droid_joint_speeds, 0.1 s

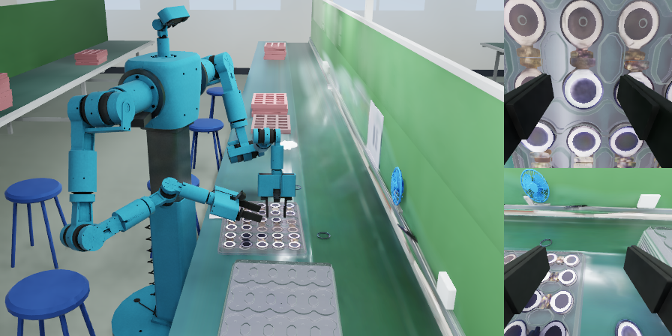R joints 99 -69 25 116 -41 -55 -118, 418 -189 166, 87 35 -34, 37 -93 0, 68. L joints -109 -101 150 -98 -14 105 5, 404 70 47, 6 -19 -98, -94 -33 1, 58. Camera 938 -1680 900, -32 88 -34, 94 34 0

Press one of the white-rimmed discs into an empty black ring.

[0.00, 0.00, 0.00, 0.00, 0.00, 0.00, 0.00, 0.06, 0.00, 0.00, 0.00, 0.00, 0.00, 0.00, 0.00, 0.23]
